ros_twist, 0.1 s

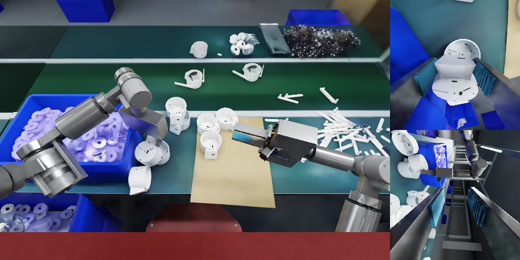R 320 -118 308, 34 94 -4, -1 5 100, 36. L 402 159 117, -2 -3 -100, -41 -91 4, 52. Base. Head 0 58. Camera 59 1 735, 53 0 -85, 0 -100 1

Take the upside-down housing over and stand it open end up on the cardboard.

right_twist: {linear: {x: 0.000, y: 0.000, z: 0.000}, angular: {x: 0.00, y: 0.00, z: 0.00}}
right_gripper: {position: 0.036}
left_twist: {linear: {x: 0.001, y: -0.039, z: 0.090}, angular: {x: 0.00, y: 0.00, z: 0.00}}
left_gripper: {position: 0.042}
cmd_vel: {linear: {x: 0.000, y: 0.000}, angular: {z: 0.00}}
head: {pan: 0.00, tilt: 0.00}
